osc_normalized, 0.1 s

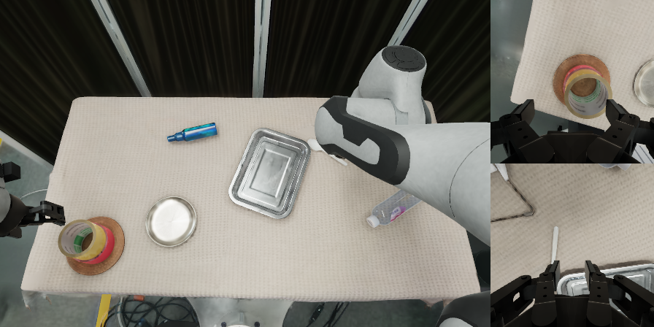R 559 -233 146, -1 1 -100, -90 43 1, 32. L 300 448 197, 0 0 -100, 35 -94 0, 85. Camera 191 -6 873, 39 3 -92, 6 -100 0

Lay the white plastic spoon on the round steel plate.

[0.035, 0.004, -0.075, 0.001, -0.002, -0.027, 0.24, 0.000, 0.000, 0.000, 0.000, 0.000, 0.000, -0.99]
